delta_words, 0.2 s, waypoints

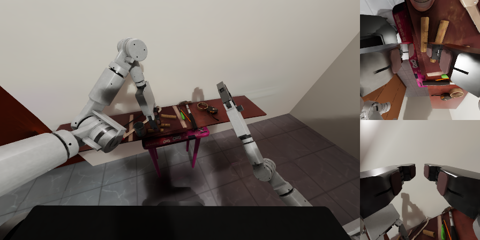R 219 304 571, -29 -45 85, 55 64 53, 34. L -142 564 511, 16 99 -5, -3 6 100, 48. Base. Camera 633, 0 70 71, 100 0 0

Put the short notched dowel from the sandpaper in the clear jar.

R right 1 tipaway 0 close 2 L left 6 up 2 away 12 tipaway 3 ccw 1 tipleft 5 close 1 B500500499
